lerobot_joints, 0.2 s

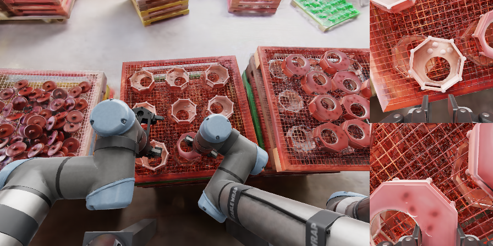R joints -34 -110 -132 -23 90 85, 367 -6 33, 5 8 -100, -50 -86 -9, 44. L joints -88 -76 -139 -55 90 12, 323 186 157, 0 0 -100, -17 -99 1, 28. Camera 184 54 762, 39 -1 -92, -1 -100 1
{"right_j1.pos": -34.4, "right_j2.pos": -110.3, "right_j3.pos": -131.8, "right_j4.pos": -22.7, "right_j5.pos": 90.4, "right_j6.pos": 85.4, "right_grip.pos": 50, "left_j1.pos": -87.6, "left_j2.pos": -76.0, "left_j3.pos": -139.0, "left_j4.pos": -55.2, "left_j5.pos": 90.0, "left_j6.pos": 12.0, "left_grip.pos": 32}

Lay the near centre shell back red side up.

{"right_j1.pos": -34.4, "right_j2.pos": -110.3, "right_j3.pos": -131.8, "right_j4.pos": -22.7, "right_j5.pos": 90.4, "right_j6.pos": 85.4, "right_grip.pos": 69, "left_j1.pos": -87.4, "left_j2.pos": -76.3, "left_j3.pos": -139.5, "left_j4.pos": -54.5, "left_j5.pos": 89.6, "left_j6.pos": 14.4, "left_grip.pos": 32}
